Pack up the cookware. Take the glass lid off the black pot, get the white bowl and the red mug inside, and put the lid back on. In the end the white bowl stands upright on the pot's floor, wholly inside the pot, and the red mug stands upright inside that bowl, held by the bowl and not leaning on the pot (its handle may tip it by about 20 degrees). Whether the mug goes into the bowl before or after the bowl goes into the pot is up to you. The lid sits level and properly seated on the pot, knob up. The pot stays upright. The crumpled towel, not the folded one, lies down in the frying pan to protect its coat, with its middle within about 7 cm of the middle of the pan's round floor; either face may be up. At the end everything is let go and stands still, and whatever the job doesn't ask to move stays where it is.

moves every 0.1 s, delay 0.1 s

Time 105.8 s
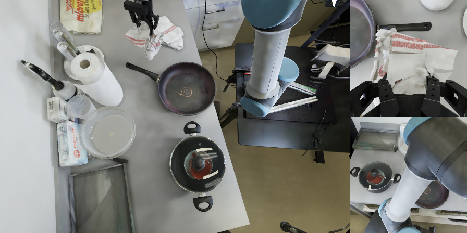C575 R464679399493598480406500534048

hold
hold
hold
hold
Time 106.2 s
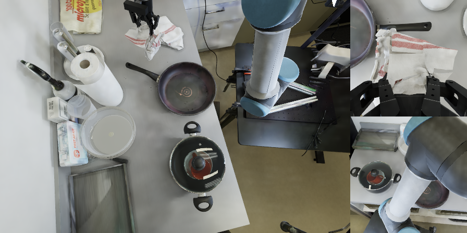C575 R464679399493598480406500534048

hold
hold
hold
hold
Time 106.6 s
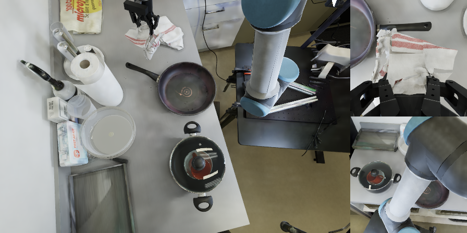C575 R464679399493598480406500534048

hold
R502500500
R506500500501497500490
R513499500501494500490
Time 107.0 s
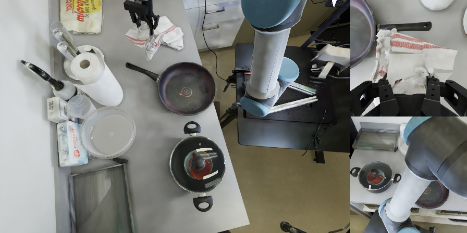C575 R464679399493598480406500534048

R521497499502490500490
R528496499502488500490
R534496497503485500490
R539496497502482501490
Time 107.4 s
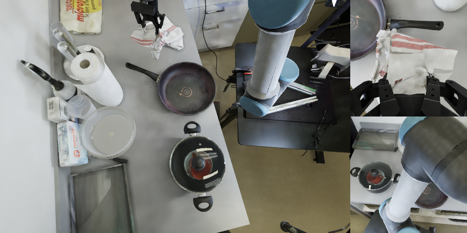C575 R472679399496598482402500522048

R543496495502480501490
R547496494502478500490
R550498492503477499490
R553499490502475499490
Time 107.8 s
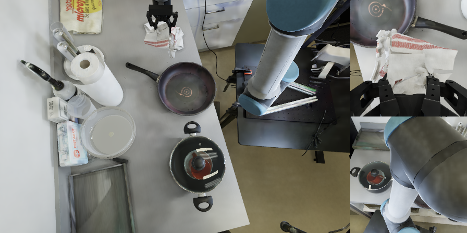C575 R490678398501599484400500492048

R554501488502475500490
R554502486501474500490
R554504485501474499490
R553505484500474499490
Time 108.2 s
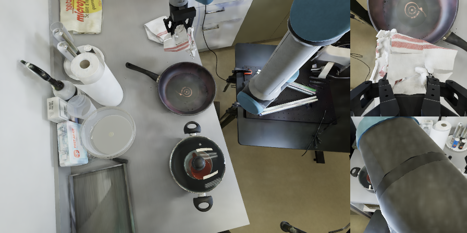C575 R509679393506599487408501461048

R552506483499475498490
R549507482499476499490
R546508481499477498490
R542509481498478499490
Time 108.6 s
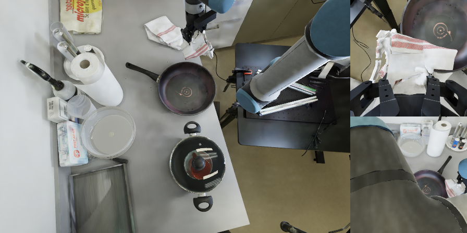C575 R527681387512599489425502434048

R538509483498480499490
R534509484498482499490
R529509486498485499490
R522507488498488499490
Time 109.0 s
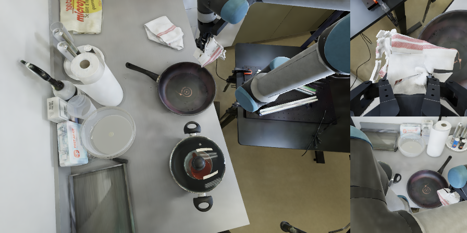C575 R540684382516598489442501418048

R517506491499491499490
R511503493500494499490
R506502496
R502501498
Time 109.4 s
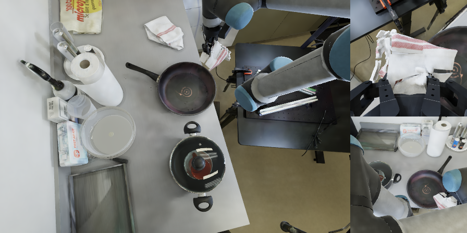C575 R544686380518598490449501414048

hold
hold
hold
hold
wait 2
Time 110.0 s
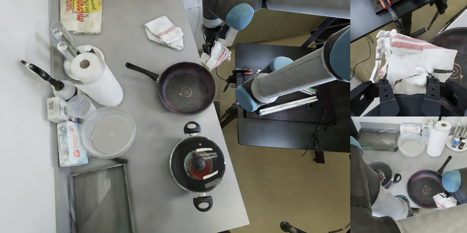C575 R544686379518598490449501414048

hold
R495502496
R482508486
R465518470
R452526453500500501490
R448531438
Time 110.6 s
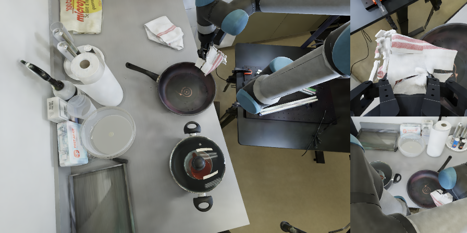C575 R534691370518598490450501414048

R452533429
R461532428
R473527438
R484517458
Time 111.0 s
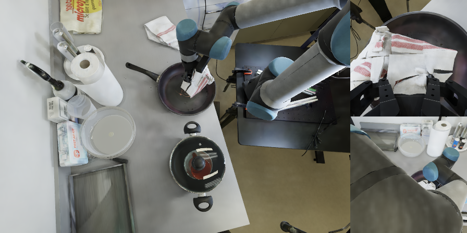C575 R520703345518598490450500414048

R492508480
R497502495
hold
hold
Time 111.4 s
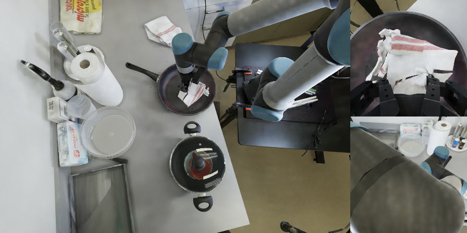C575 R518705340518598490450500414048

hold
hold
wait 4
R492504493
R477512481
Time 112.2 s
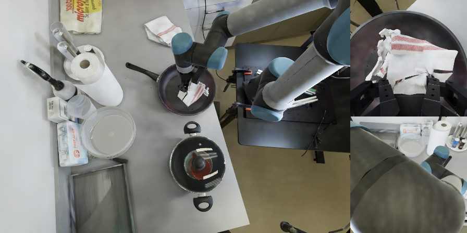C575 R517705340518598490449500414048

R472516475
R481511483
R495504494
R500500500
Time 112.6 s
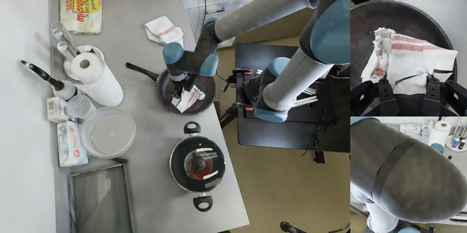C575 R510709333518598490449500414048

hold
hold
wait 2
R493509506
R481526518
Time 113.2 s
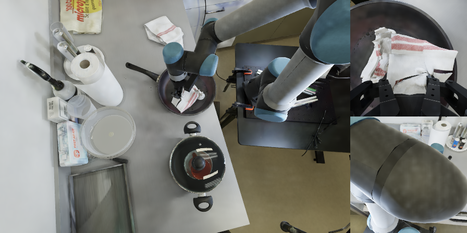C575 R510710334518598490449500414048

R476534522
R485523515
R495507505
hold
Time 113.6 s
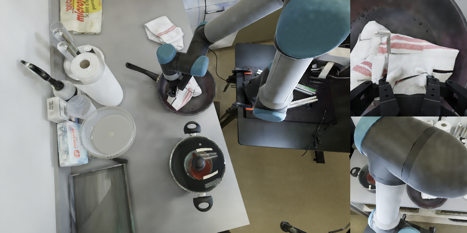C575 R504718339518598490449500414048

hold
hold
R500500501500500499537
R500499501500500499537
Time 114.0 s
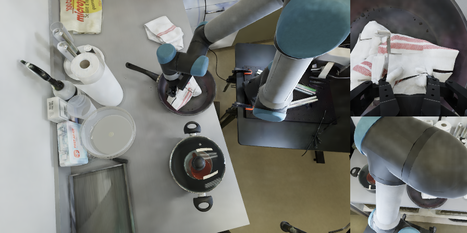C575 R504718339518598490449500414048

R500499501500500500537
R500500500500500500530
R500499500500500500517
hold
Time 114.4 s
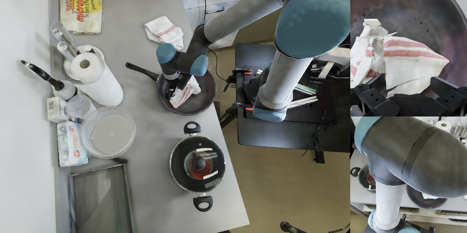C575 R504718339518598490449501414085

R500498500
R500497500
R500497500
R499498500
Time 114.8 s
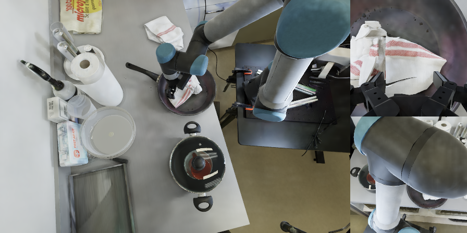C575 R504717339518598490449501414085

hold
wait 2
R499491503
R499470510
R501444518
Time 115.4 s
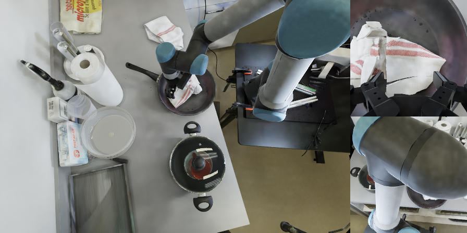C575 R504714340519598490450501414085

R505427522
R509428520
R509448514
R505475507
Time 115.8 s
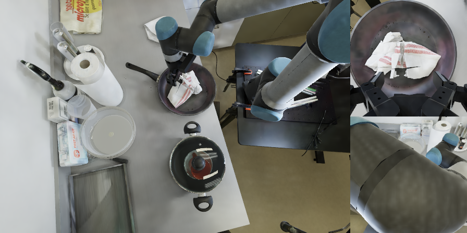C575 R506689347518598490450501414085

R501494502
hold
hold
hold
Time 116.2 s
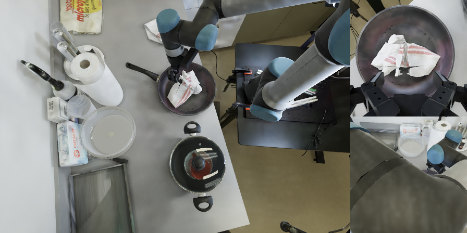C575 R507688348518598490450501414085

hold
hold
hold
hold
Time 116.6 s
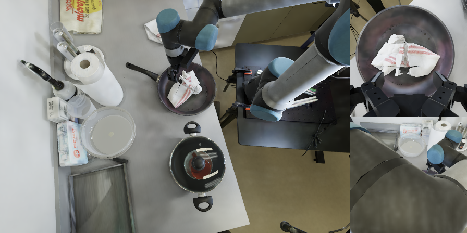C575 R507688348518598490450501414085

hold
hold
hold
hold
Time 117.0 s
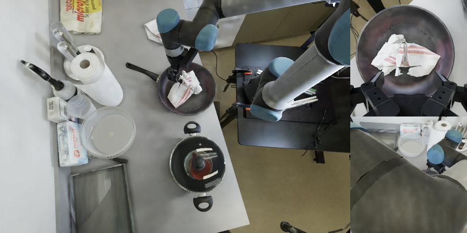C575 R506688348518598490450501414085

hold
hold
hold
hold
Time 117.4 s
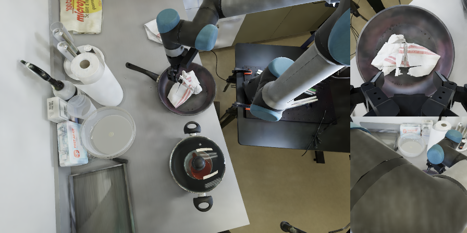C575 R506688348518598490450501414085

done
